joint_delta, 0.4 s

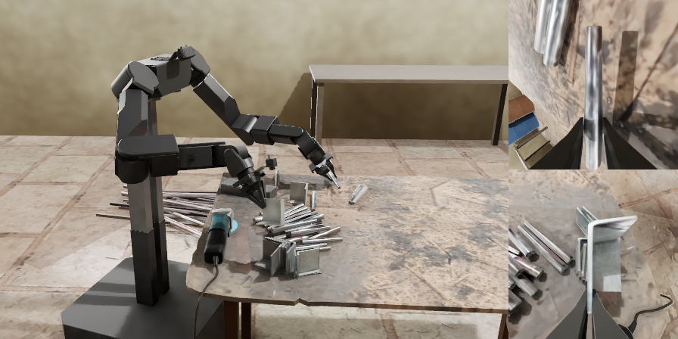R joints -46 53 58 -98 -48 -46 61, 518 -383 173, 60 -26 -76, -16 -96 21, 3. L joints 39 -17 -27 62 -20 -41 -56, 603 251 41, 55 26 -79, -72 -32 -61, 19. Camera 969 -1739 804, -31 89 -34, 94 33 0

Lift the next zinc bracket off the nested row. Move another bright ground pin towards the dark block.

R463437629475687485529497 L464507554509515546431481
